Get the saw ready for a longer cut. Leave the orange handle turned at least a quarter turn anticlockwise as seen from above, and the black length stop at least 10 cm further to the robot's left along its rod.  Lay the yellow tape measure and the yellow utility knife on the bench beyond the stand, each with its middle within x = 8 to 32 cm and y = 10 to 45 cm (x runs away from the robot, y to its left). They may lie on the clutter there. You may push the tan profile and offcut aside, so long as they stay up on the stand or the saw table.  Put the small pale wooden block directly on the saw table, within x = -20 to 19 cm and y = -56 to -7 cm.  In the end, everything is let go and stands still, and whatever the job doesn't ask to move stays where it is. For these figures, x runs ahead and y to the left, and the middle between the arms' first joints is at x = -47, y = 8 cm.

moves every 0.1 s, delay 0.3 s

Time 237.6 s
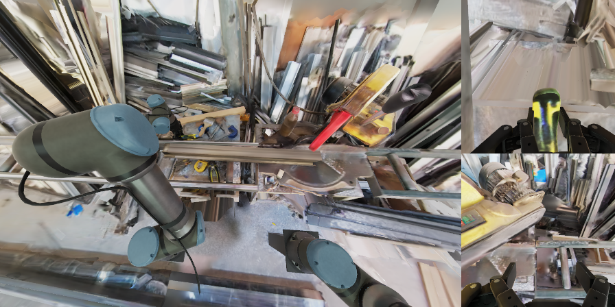C562 R672585315506587549600497494087 L405690384504600500496500600038

L500499500500500500509
hold
L500498500
L500489499500497500500
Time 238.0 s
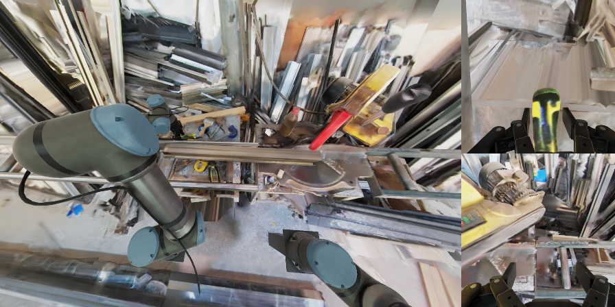C562 R672585315506587549600497494087 L405690384504600500497500600052

L501480497500494499500
L502465495500490498500
L503457494500489497500
L503446492501487497500
L504442491501485496500
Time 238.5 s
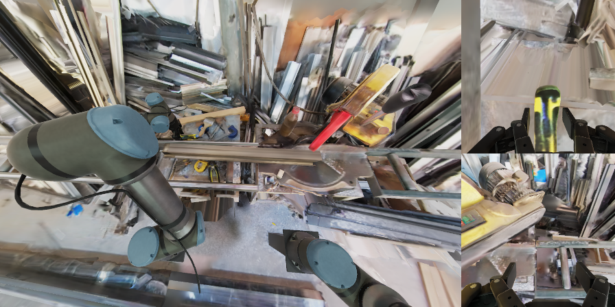C562 R672585315506587549600497494087 L406686383505600500492500600052

L504449492501486497518
L503460494501489498518
L503469494501491498536
L503469494501491498523
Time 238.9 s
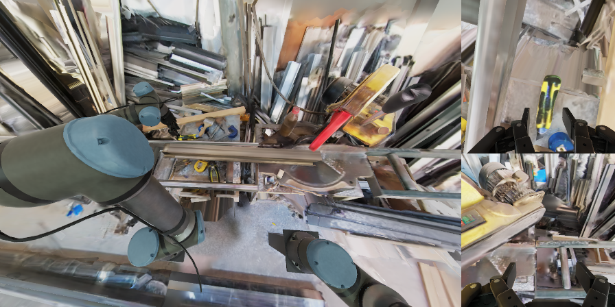C562 R672585315506587549600497494087 L407668380509600502476500597052

L504457492501488497518
L505446490502485497506
L504459493502488498500
L502482497501494499500
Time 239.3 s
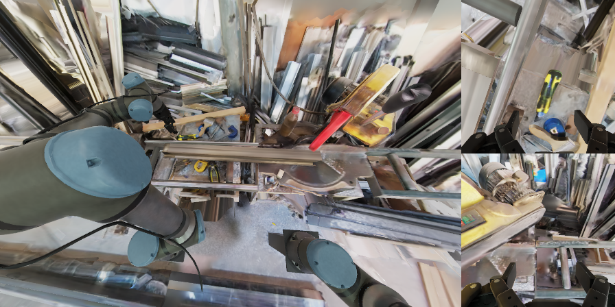C562 R672585315506587549600497494087 L408656378511599504464501593084

hold
hold
hold
hold
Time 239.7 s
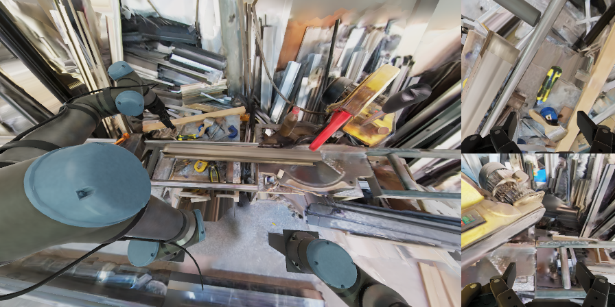C562 R672585315506587549600497494087 L410644376513599507453500588087

L502500497
L509501487501496500500
L518502472502490500500
L528504457503484499500
L534507445504480498500
L539513436505478498500
L540519431505477497500
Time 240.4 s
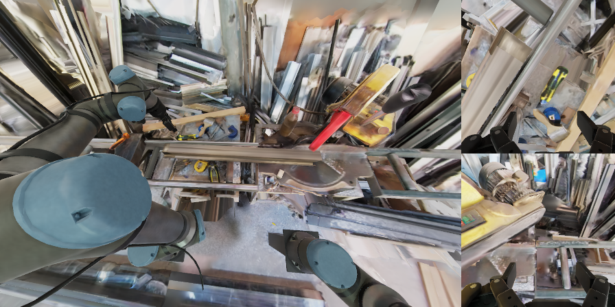C562 R672585315506587549600497494087 L413644370512599509446499584087

L540525430505477496500
L537529432505477495500
L533531437505479495500
L527529446504482495500
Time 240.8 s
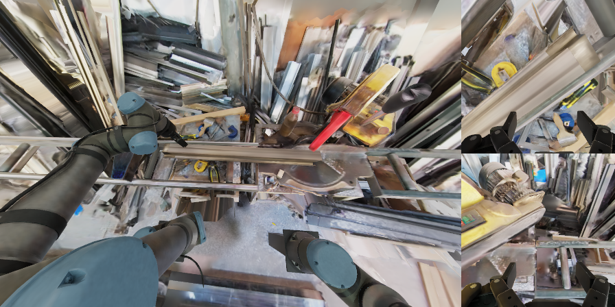C562 R672585315506587549600497494087 L427650347512598518425497566087

L520524458503486496500
L513516474502491498500
L506508489501496499500
L501502498
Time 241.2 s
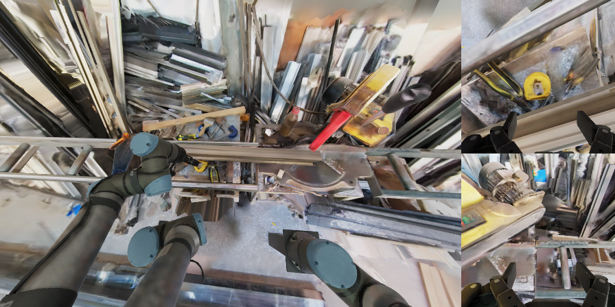C562 R672585315506587549600497494087 L438661325512596526411499545087

hold
hold
hold
hold
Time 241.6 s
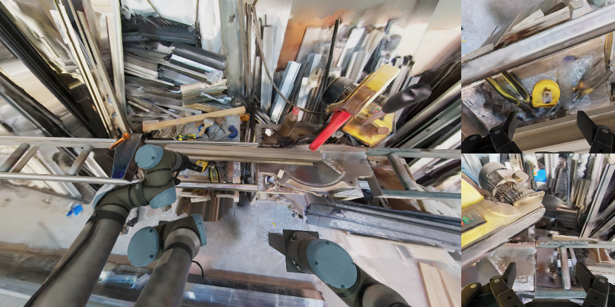C562 R672585315506587549600497494087 L441664321512595528408500540087

L500506500
L500512501
L499517502
L499517503
L499511502
L500511502
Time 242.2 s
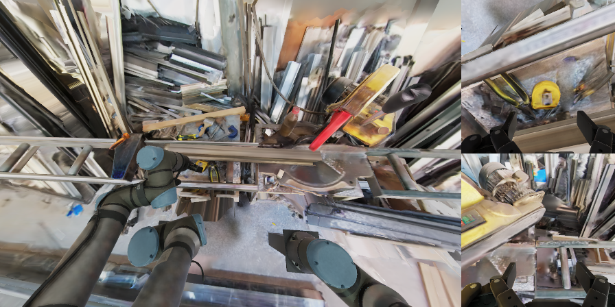C562 R672585315506587549600497494087 L441666321512595528408500540087

L500512502
L499517502
L499515501
L499515502
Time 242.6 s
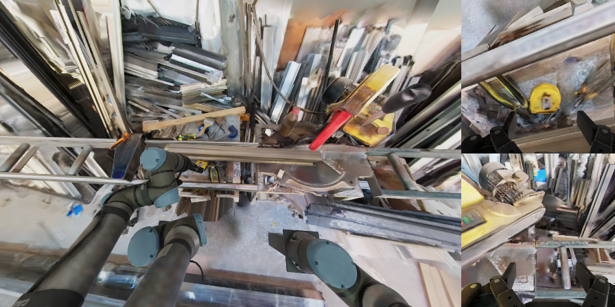C562 R672585315506587549600497494087 L440670322512595528408500540087

L500515502
L499516502
L500510501
L500509501
